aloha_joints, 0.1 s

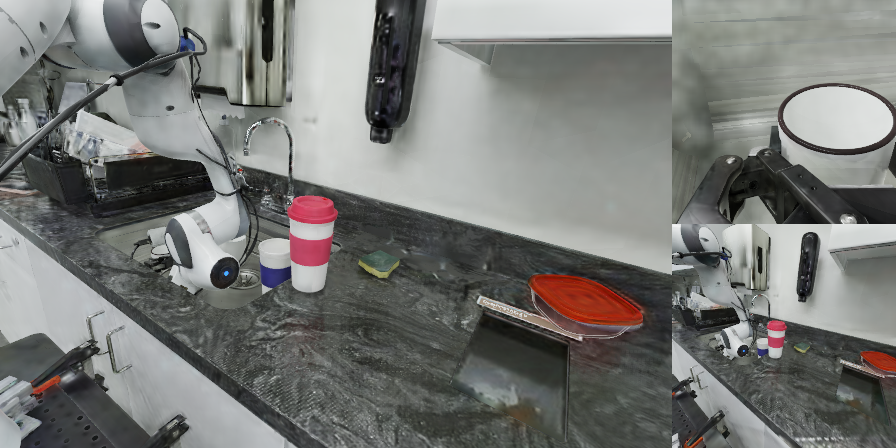R joints 19 49 -2 -120 115 110 9, 486 355 55, 17 94 -29, 98 -18 0, 71. Camera 11 -474 520, 80 48 -36, 54 -84 8
[0.334, 0.851, -0.035, -2.095, 2.010, 1.918, 0.164, 0.81]

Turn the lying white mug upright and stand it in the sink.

[0.324, 0.878, -0.031, -2.061, 2.005, 1.892, 0.175, 0.35]
